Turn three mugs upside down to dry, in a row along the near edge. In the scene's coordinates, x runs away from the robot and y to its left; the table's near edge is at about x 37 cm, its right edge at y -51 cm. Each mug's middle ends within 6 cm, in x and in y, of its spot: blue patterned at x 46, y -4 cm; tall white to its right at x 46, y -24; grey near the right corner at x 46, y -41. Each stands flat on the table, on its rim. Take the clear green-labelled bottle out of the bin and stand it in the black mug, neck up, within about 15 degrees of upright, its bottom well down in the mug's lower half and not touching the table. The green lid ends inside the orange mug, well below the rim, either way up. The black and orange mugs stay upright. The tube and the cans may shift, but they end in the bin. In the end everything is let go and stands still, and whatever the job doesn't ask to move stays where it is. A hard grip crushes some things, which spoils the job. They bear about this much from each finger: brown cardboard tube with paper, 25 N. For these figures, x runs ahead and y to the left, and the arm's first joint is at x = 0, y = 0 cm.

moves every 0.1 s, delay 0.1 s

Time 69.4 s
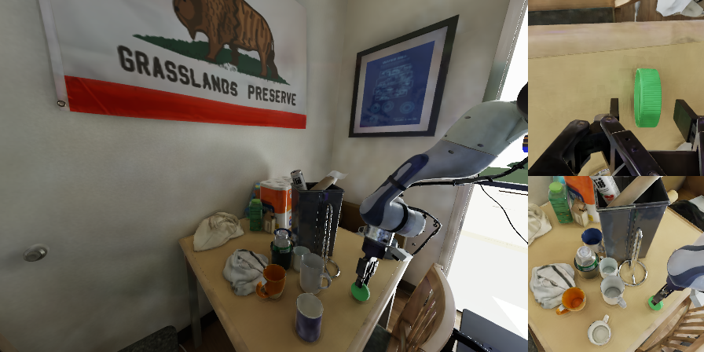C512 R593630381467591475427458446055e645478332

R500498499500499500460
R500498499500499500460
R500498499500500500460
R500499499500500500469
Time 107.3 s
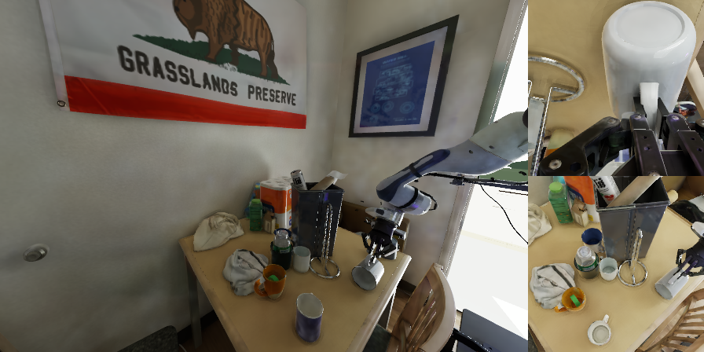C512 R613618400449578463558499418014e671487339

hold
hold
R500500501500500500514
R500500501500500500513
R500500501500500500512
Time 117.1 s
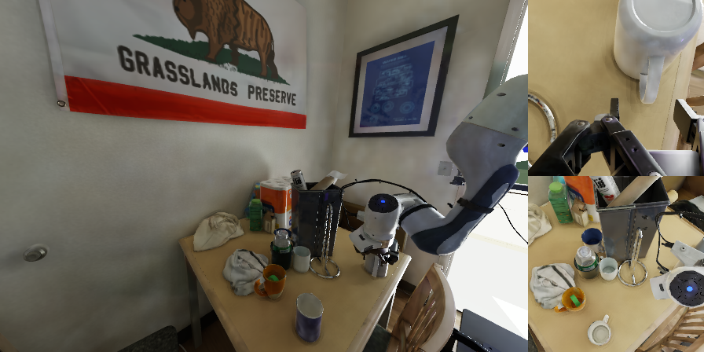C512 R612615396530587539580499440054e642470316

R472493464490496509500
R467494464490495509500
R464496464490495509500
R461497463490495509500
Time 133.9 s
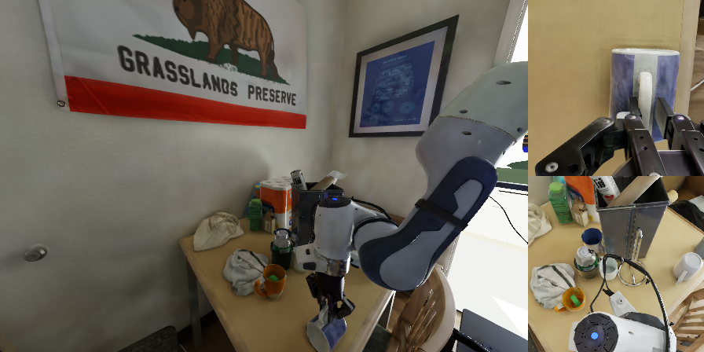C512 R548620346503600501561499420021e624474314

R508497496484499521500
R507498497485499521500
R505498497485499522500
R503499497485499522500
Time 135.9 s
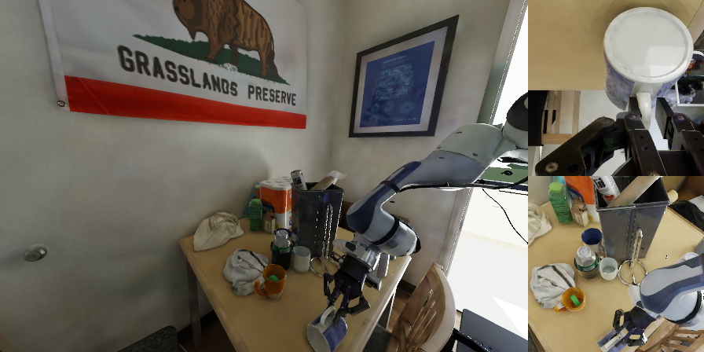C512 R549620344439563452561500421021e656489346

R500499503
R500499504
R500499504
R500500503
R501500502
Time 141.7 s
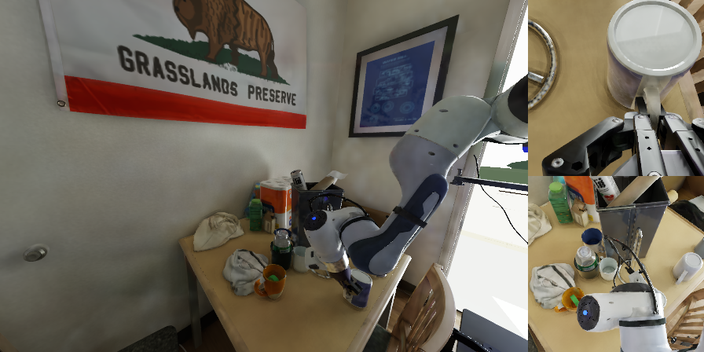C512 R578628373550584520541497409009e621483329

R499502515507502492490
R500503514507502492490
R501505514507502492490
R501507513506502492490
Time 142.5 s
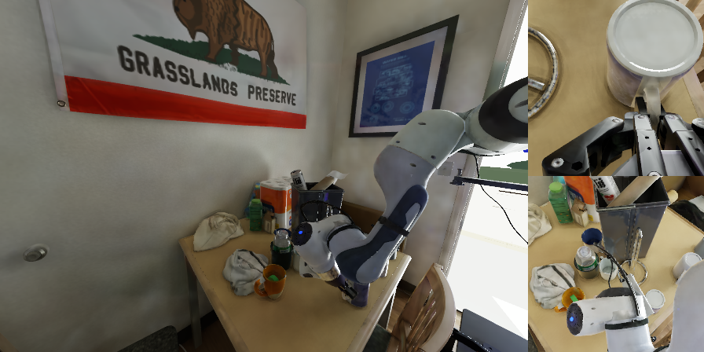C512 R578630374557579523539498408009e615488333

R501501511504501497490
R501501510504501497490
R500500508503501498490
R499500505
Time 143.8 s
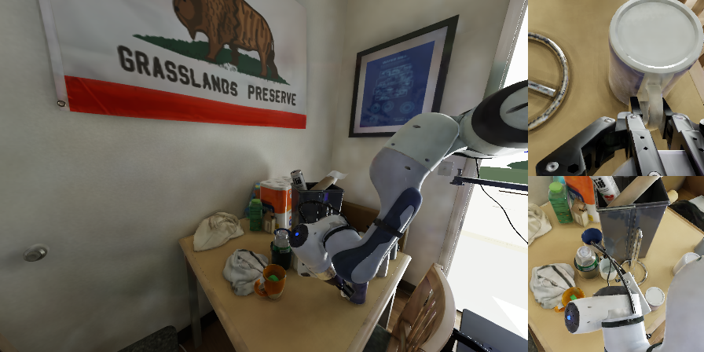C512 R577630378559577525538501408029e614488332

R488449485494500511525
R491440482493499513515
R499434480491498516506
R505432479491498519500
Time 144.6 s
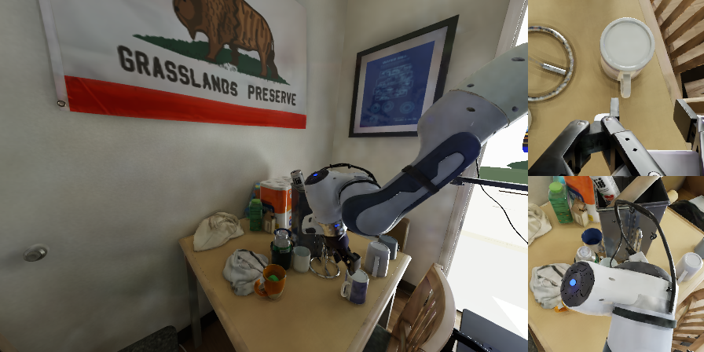C512 R572597371536593511536497407054e631471310

R512486490501497507500
R506499491500497505500
R503504494499498504500
R501503496498498504500
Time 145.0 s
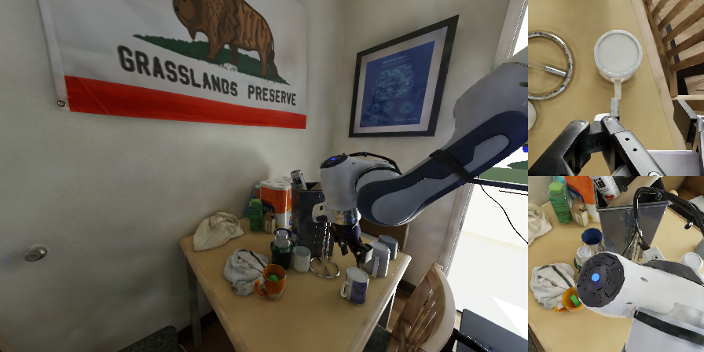C512 R575593369533593513537500407054e635467301

R501500498499498503500
R501497499
R501496499
R500497499
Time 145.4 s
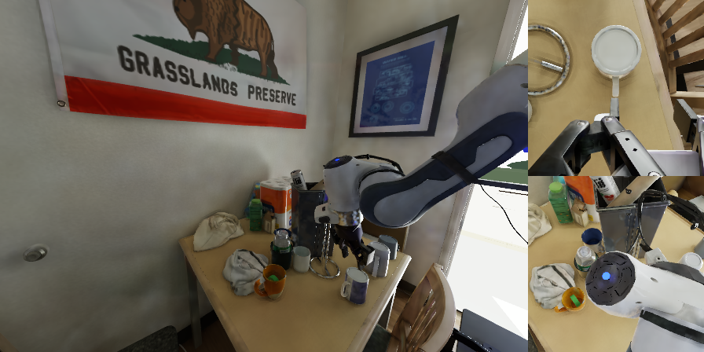C512 R575594368530595512539500408054e636467299

R500498499
hold
hold
hold
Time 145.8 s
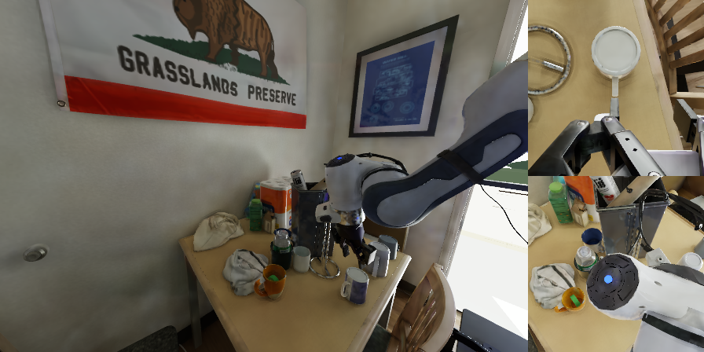C512 R576593368530594513539500408054e636467298

hold
hold
hold
hold
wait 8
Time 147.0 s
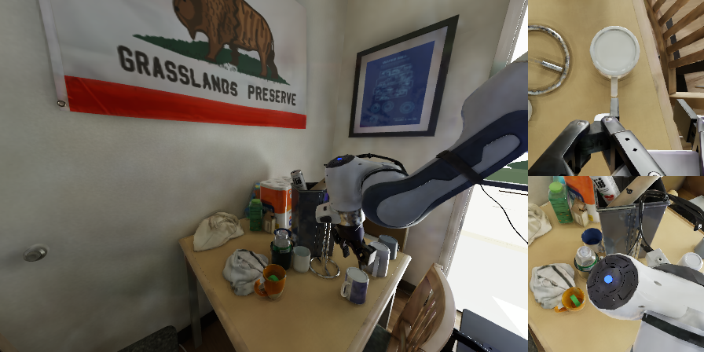C512 R576594368530594513539500408054e636467298

done
